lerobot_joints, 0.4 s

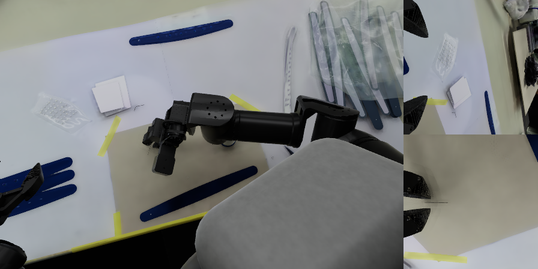R joints -44 -10 74 -84 42 3 62, 381 164 17, 9 43 -90, 45 78 43, 14. L joints 11 16 45 -132 -19 54 -80, 385 454 216, 77 -28 -58, -37 -93 -4, 92. Camera 155 63 860, 24 -8 -97, -30 -95 0
{"right_j1.pos": -44.2, "right_j2.pos": -10.4, "right_j3.pos": 74.2, "right_j4.pos": -83.7, "right_j5.pos": 42.0, "right_j6.pos": 3.0, "right_j7.pos": 62.0, "right_grip.pos": 16, "left_j1.pos": 11.2, "left_j2.pos": 16.5, "left_j3.pos": 45.2, "left_j4.pos": -131.6, "left_j5.pos": -18.5, "left_j6.pos": 54.4, "left_j7.pos": -79.6, "left_grip.pos": 100}

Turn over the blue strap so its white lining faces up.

{"right_j1.pos": -45.2, "right_j2.pos": -10.8, "right_j3.pos": 75.2, "right_j4.pos": -84.7, "right_j5.pos": 40.9, "right_j6.pos": 4.2, "right_j7.pos": 62.2, "right_grip.pos": 16, "left_j1.pos": 11.2, "left_j2.pos": 16.5, "left_j3.pos": 45.2, "left_j4.pos": -131.6, "left_j5.pos": -18.5, "left_j6.pos": 54.4, "left_j7.pos": -79.6, "left_grip.pos": 100}
